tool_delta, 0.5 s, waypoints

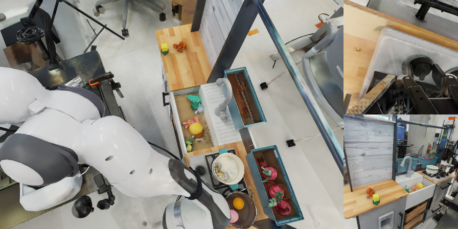R 150 850 -126, 34 91 22, -57 1 82, 33. Camera 883, 0 95 32, 100 0 0

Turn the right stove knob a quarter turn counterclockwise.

R500499500486497473467
